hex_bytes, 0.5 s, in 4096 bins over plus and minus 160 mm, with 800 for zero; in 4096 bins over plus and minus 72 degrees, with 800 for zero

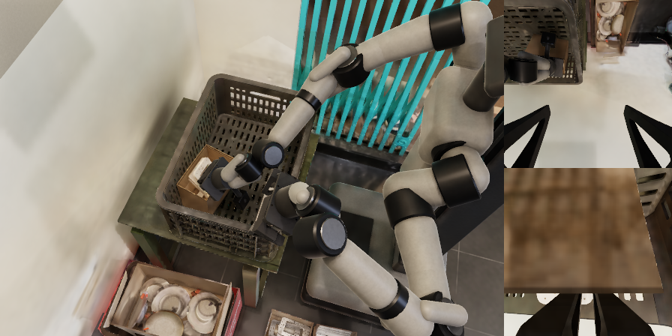R -133 1034 566, -61 72 33, -49 -1 -87, 12. L 20 778 354, -52 84 18, -30 1 -95, 89. Camera 1702, 0 86 51, 100 0 0

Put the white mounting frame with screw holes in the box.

7DD7D46DC7F685C801A9C800800800800800800022
